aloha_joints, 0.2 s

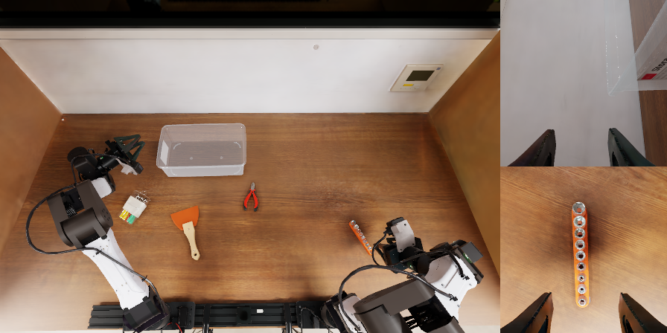R joints -64 82 49 -56 -33 -86, 184 -415 99, 51 22 -83, 37 -93 -1, 45. L joints 29 138 84 54 76 89, 535 370 135, 69 -72 0, -5 -4 -100, 35. Camera 26 -8 896, 47 -1 -88, -1 -100 1
[0.509, 2.411, 1.474, 0.935, 1.333, 1.545, 0.38, -1.122, 1.429, 0.858, -0.974, -0.583, -1.500, 0.47]

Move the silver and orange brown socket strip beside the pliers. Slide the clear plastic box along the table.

[0.495, 2.491, 1.467, 1.002, 1.379, 1.605, 0.36, -1.131, 1.418, 0.853, -0.980, -0.603, -1.505, 0.46]
